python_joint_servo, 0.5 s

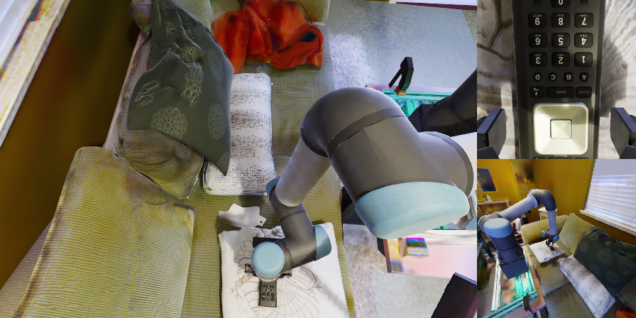R joints -156 -17 100 -169 -88 114, 426 347 132, -9 0 -100, -100 0 9, 66. Camera 507 462 1154, 4 -45 -89, -100 -8 0
arm.servo_j([-2.726, -0.292, 1.749, -2.946, -1.534, 1.983])
arm.gripper.move(0.066)

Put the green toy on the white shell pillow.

arm.servo_j([-2.726, -0.363, 1.797, -2.919, -1.533, 1.983])
